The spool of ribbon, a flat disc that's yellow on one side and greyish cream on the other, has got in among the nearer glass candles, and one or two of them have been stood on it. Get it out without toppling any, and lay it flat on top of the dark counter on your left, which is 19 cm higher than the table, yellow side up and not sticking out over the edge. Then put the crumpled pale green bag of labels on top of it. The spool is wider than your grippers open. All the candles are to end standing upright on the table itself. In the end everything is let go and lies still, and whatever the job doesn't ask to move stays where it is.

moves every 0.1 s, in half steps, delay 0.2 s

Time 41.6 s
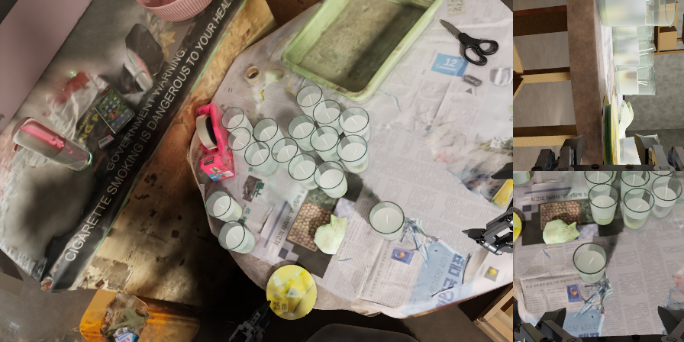C557 R525645294460587529558499582090e579547193 L428712271560506580505400504051e359633161

L507500501
hold
hold
hold
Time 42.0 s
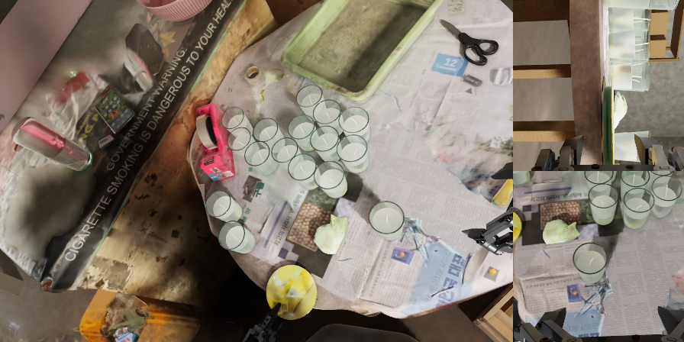C557 R525645294460587529558499582090e579547193 L430712270560505580504400504051e362635161

L501500502499500498460
L501500502500500500460
L499500503500498500460
L500500500500498500479
L500502500500500500490
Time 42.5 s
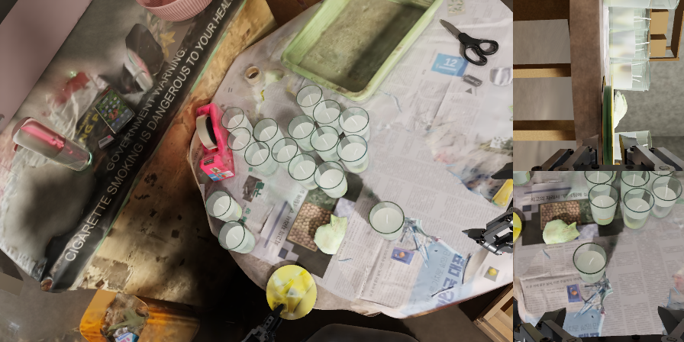C557 R525645294460587529558499582090e579547193 L430712270560505580503400504010e363635161

L499502498500500500491
L499502498500500500491
L499480498
L499456498
L488426503
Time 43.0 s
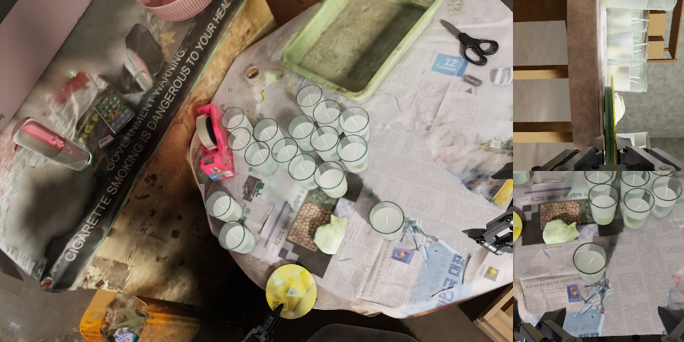C557 R525645294460587529558499582090e579547193 L430710270560506580504400504010e361632159

L476410510
L452412517503492505491e467430478
L437420522502484513491e479426475
L429422524502484513491
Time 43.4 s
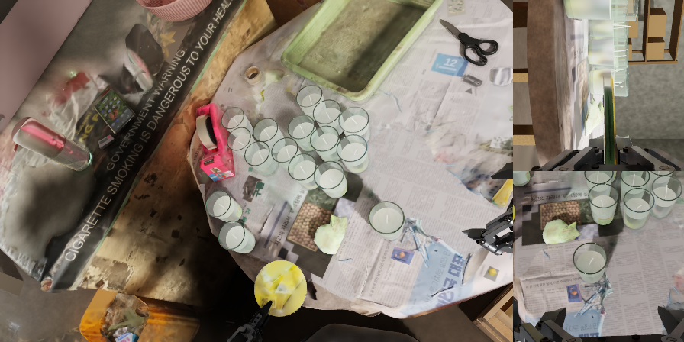C557 R525645294460587529558499582090e579547193 L424697272558507582505400504010e358623156

L422418527503486512491
L418418529503486512491
L418418529503486512491
L420418528502486513491
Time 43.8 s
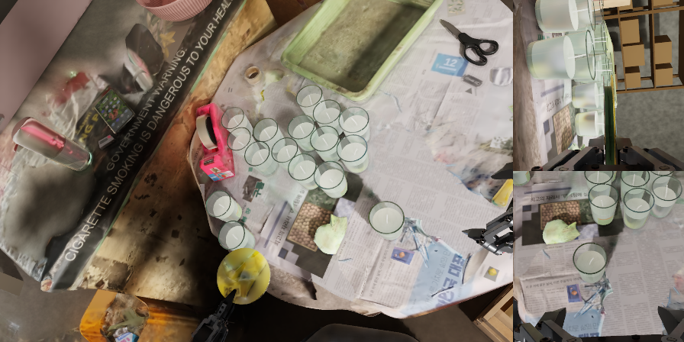C557 R525645294460587529558499582090e579547193 L408683278547512588514401506010e355608151

L420420528503486514491
L420418528504486513491
L418420529503484512491
L420420528502484513491
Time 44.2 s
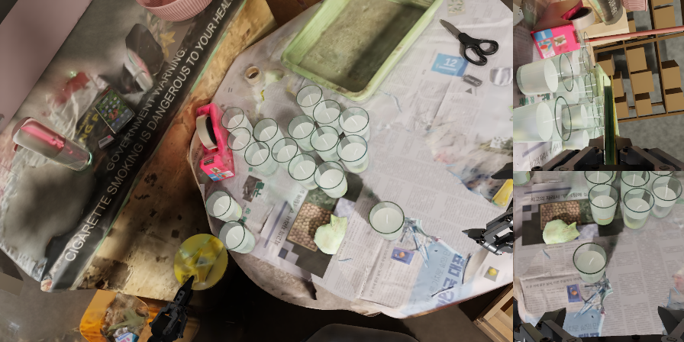C557 R525645294460587529558499582090e579547193 L390668283536515592522403507010e355594148

L422420527503486514491
L422420527503486514491
L420420528503486514491
L433428526503488512491
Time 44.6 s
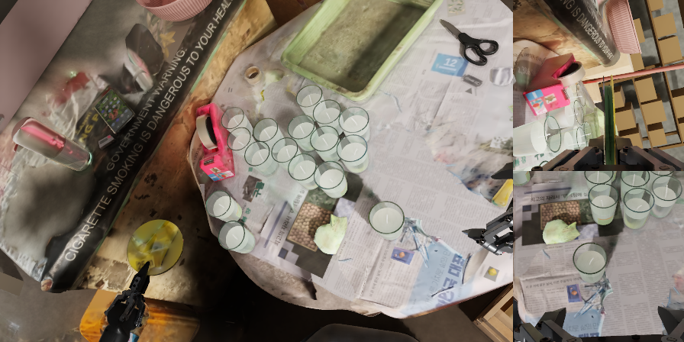C557 R525645294460587529558499582090e579547193 L373653289522517596530405510010e358583146

L442436522503490510491
L470462512501496506491
L495484504e511504495
L503496501e509510496
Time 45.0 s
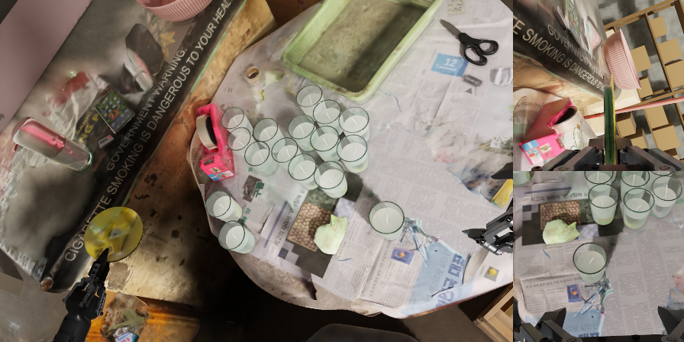C557 R525645294460587529558499582090e579547193 L361642293514518597536407512010e361578145

L501494502
L503494501
L503494501
L503496501
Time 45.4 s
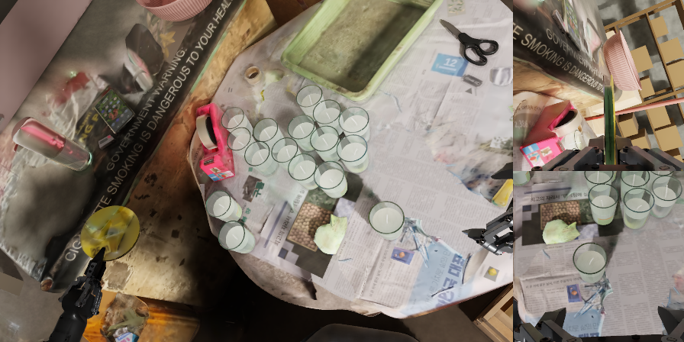C557 R525645294460587529558499582090e579547193 L361642293514518597536407512010e362578145

hold
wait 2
L487504506500496500491e496512500
L448514521500486500491e483534506
L394526543499474498491e465560515
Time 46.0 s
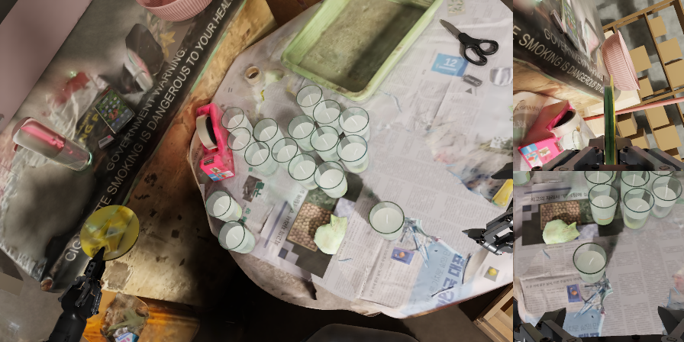C557 R525645294460587529558499582090e579547193 L358642294512518598536407513010e360582146

L351534560496464495491e449582527
L322534569496456491491e442598540
L309528574496454487491e437604553
L310520576497452479491e437604567
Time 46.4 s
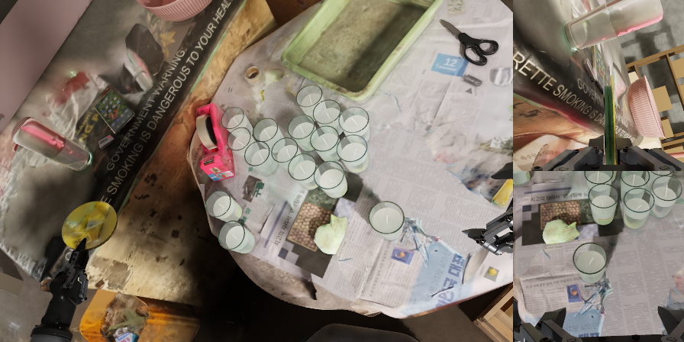C557 R525645294460587529558499582090e579547193 L332649304489521597527407523010e353594151

L323510571498454474491e441594576
L353504563499460471491e448580577
L383498553499468471491e458564569
L420492541501478475491e470546557
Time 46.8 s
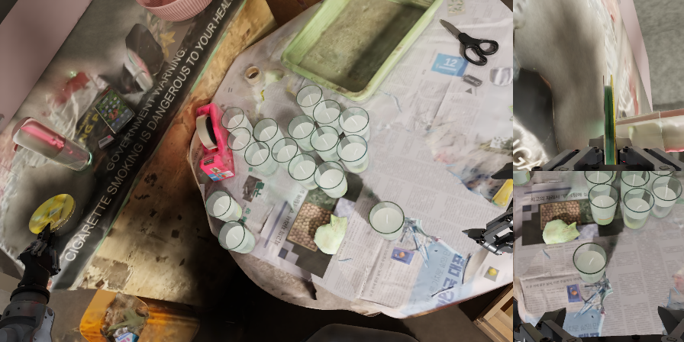C557 R525645294460587529558499582090e579547193 L297654317463530588500405532010e342612163

L452490526502486486491e482526536
L481496511502494495491e492510515
L497500504
hold
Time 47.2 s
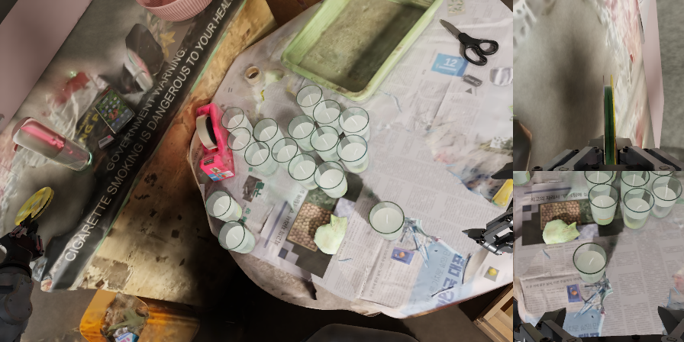C557 R525645294460587529558499582090e579547193 L286652323457534584485406530010e337619171

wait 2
L498510501
L498518501
L500522500497502499491e516536505
L501520502e521544506
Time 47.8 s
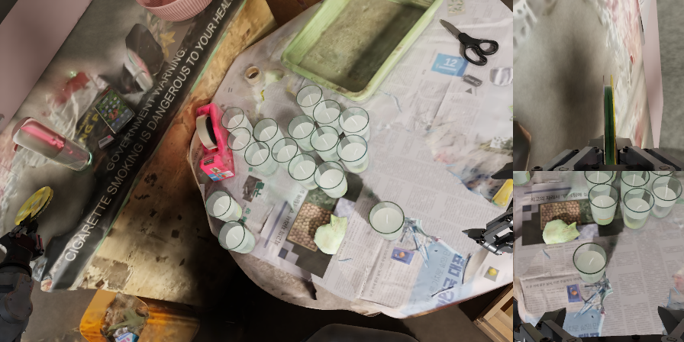C557 R525645294460587529558499582090e579547193 L286655323458534584485406531010e338622172

L497516499502498499514
L500514500500500500513
L499516498499500498522
L499514498500500500515e515528504
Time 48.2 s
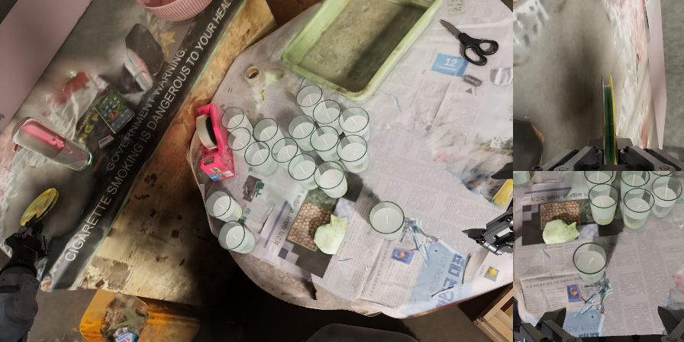C557 R525645294460587529558499582090e579547193 L286657323458534584485406531019e340626173

L500514500500500500515e518532505
L500514500499498498508
L504508489
L510506480
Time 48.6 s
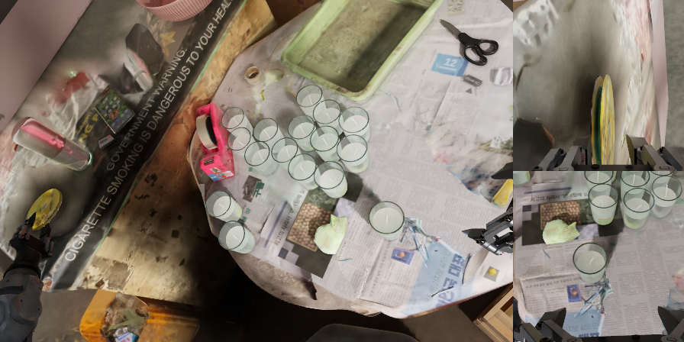C557 R525645294460587529558499582090e579547193 L286659324458534584485406531038e343629172

L512504474
L512500474e528510480
L510500475e530510479
L511498477
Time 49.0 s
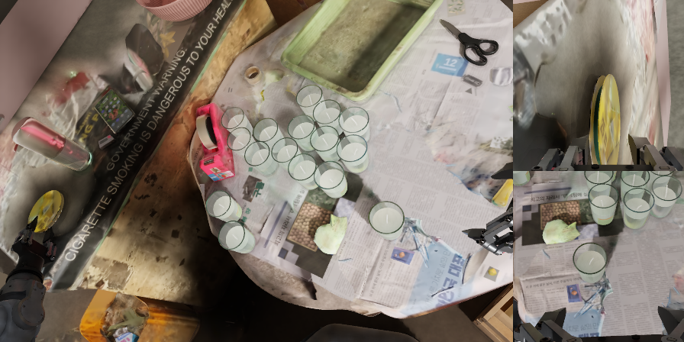C557 R525645294460587529558499582090e579547193 L288660319458535584485406531039e346629170

L511498477
L512500474
L512482474
L512464474
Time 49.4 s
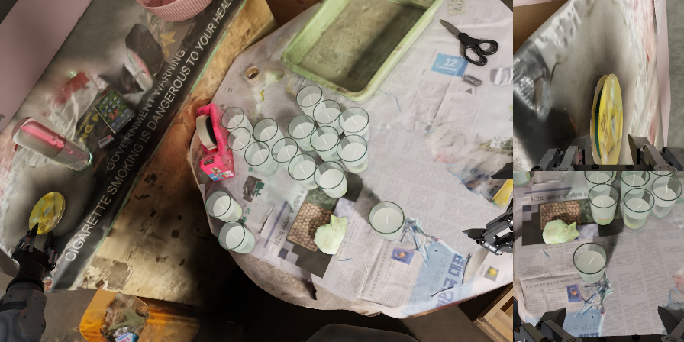C557 R525645294460587529558499582090e579547193 L290660315458535584484406531039e350629166

L511456477494504505512
L511458477487508511512e504474480
L511458477482512518520e495462480
L508456476477512522514
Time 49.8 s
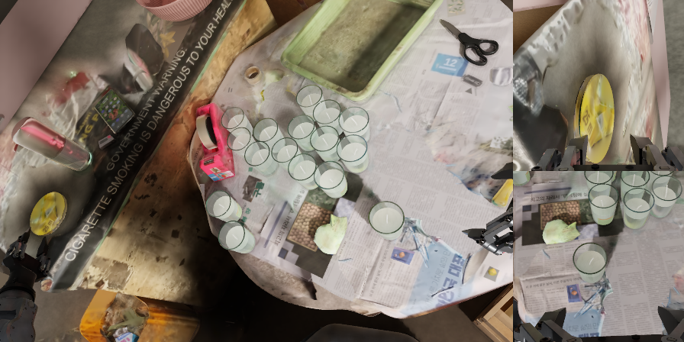C557 R525645294460587529558499582090e579547193 L293652309460538583490408537051e351623161

L508458476473514522519
L513456480473516522513
L510456480476514523519
L512456479476514523514
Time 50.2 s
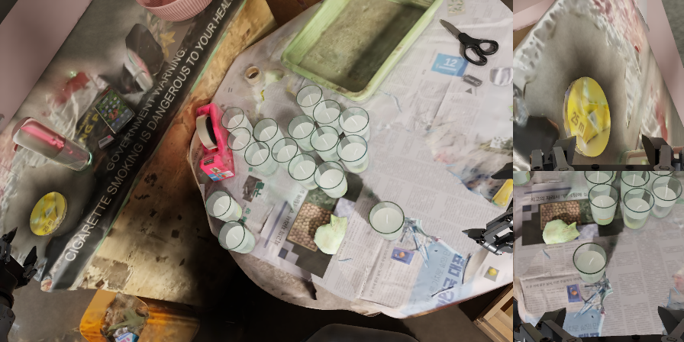C557 R525645294460587529558499582090e579547193 L295643305461547580508416553073e348614158

L506474486485508514509
L501490497495504504500
hold
hold
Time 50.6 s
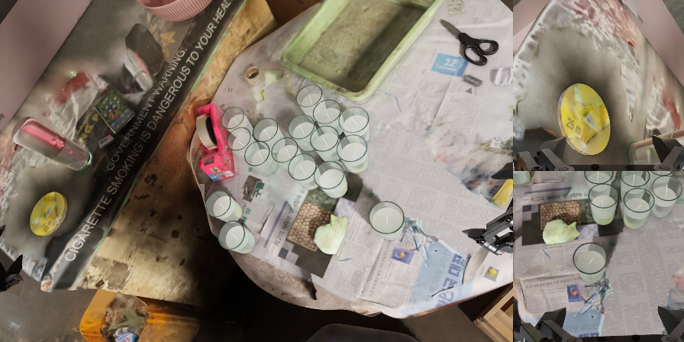C557 R525645294460587529558499582090e579547193 L296639303462550578518422559084e346607157

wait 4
L504500503e496498502
L511500513498504501500e488496508
L522504527495510503500e474492519
L534506541492514502500e461486530
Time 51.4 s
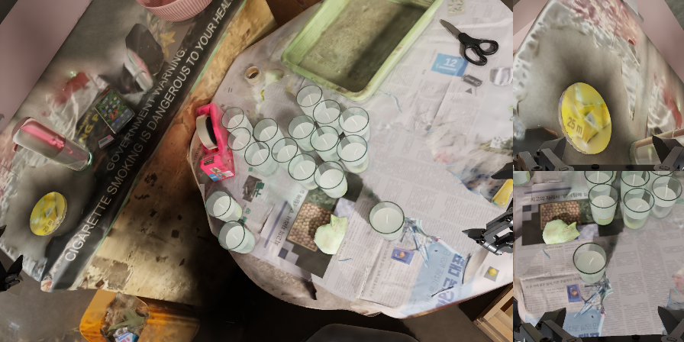C557 R525645294460587529558499582090e579547193 L297639304462551578518422560084e344606159

L543510552488520503500e451482542
L557514561487524504500e443478552
L567516568485526505500e438474564
L583522573483530506500e433470577
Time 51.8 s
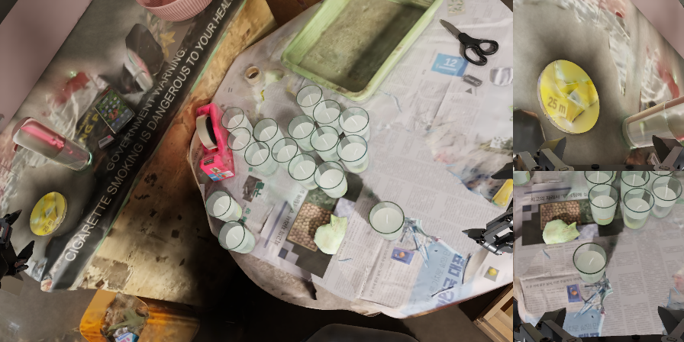C557 R525645294460587529558499582090e579547193 L306640314472555578529427562084e335603167

L594526574481534507500e432466589
L607532572478538509500e436466601
L616536568476540510500e440466614
L628540562477542511500e448466626
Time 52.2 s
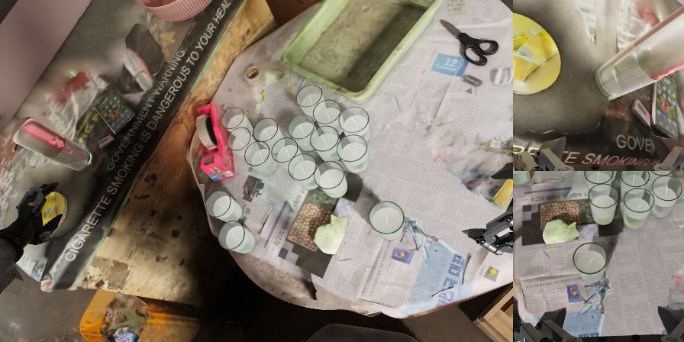C557 R525645294460587529558499582090e579547193 L325645329487565575548438562084e323596185

L636546554478542513500e457466635
L646552544476544514500e469468645
L652556532474546515500e482472654
L655558520474548515500e497478657
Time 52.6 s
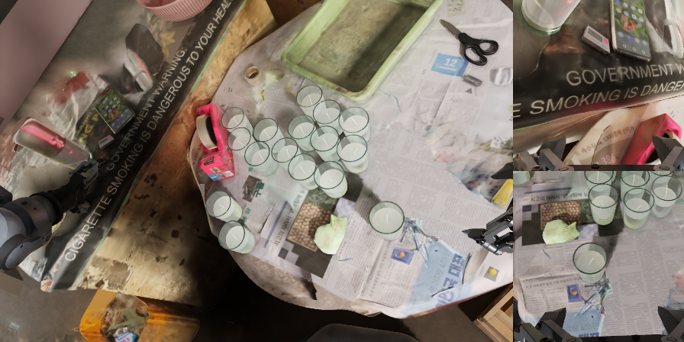C557 R525645294460587529558499582090e579547193 L353654341503576564571453553084e314590212

L655560506477548516500e512482657
L656558495479546517500e527488656
L656558481479548517500e543492655
L652556470480548519500e556496651
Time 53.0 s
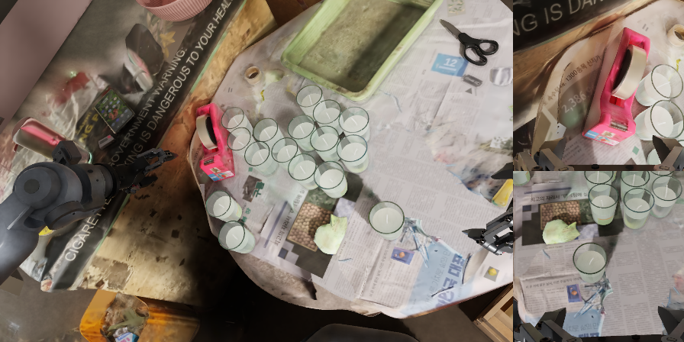C557 R525645294460587529558499582090e579547193 L390667343513588545592472528084e317586248

L643554461483546520500e570504642
L640554449482546518500e580510630
L631548445486544516500e586512616
L622544440487542515500e590514603
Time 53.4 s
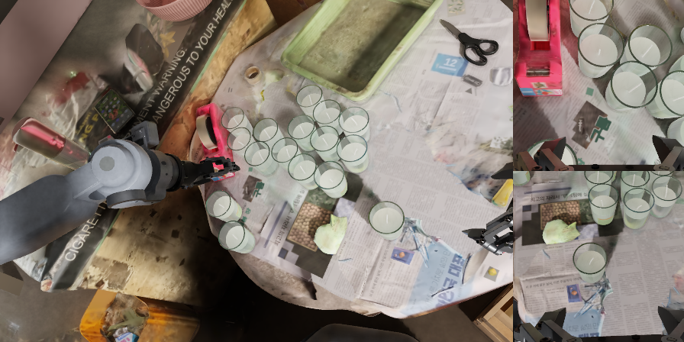C557 R525645294460587529558499582090e579547193 L416677335514594530599485501084e328586273

L612540434489540514500e593516590
L601536433491538513500e592518578
L587532433493536512500e587518564
L578528437494532510500e581518552
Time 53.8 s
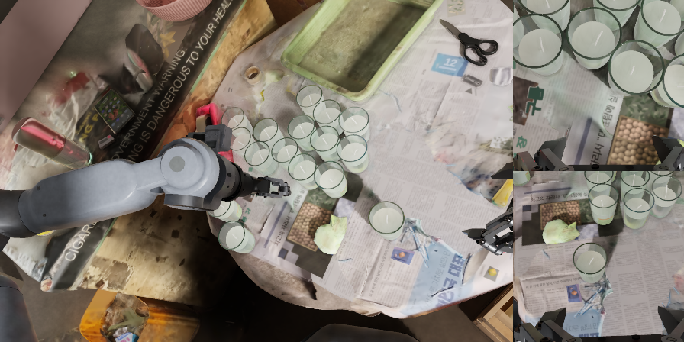C557 R525645294460587529558499582090e579547193 L443685321511598518595495470084e349589294

L566522443494526510500e574518542
L553518449495522509500e565514533
L543512461498518505500e551510522
L528508471499514503500e534508515
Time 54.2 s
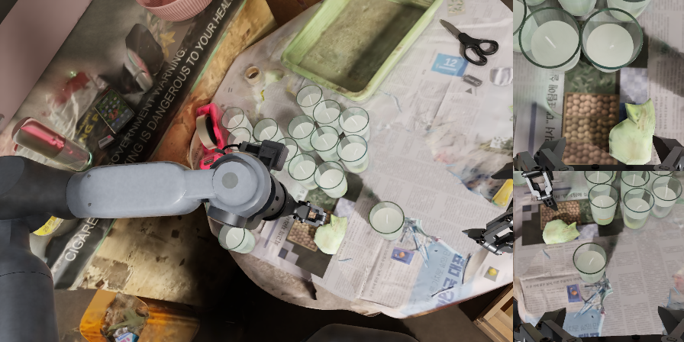C557 R525645294460587529558499582090e579547193 L455689311508599513589499454084e361592302

L514506482499508503500e519504506
L504504494e508502503
hold
L496502502
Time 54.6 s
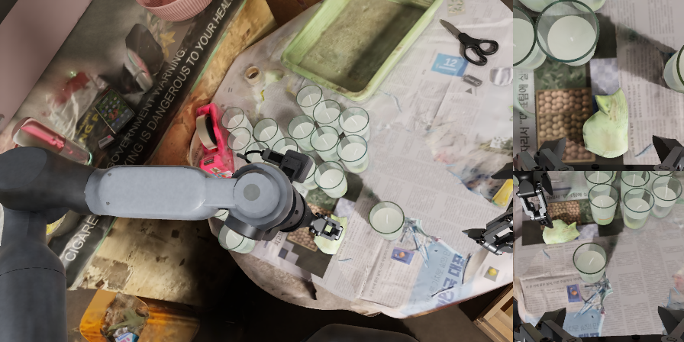C557 R525645294460587529558499582090e579547193 L460690307508599512586500449084e368594305

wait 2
L501530506495500503500e511512504
L506592513486504507500e538536510
L503640516480506514500e562554512
L495622512485504514500e555548508
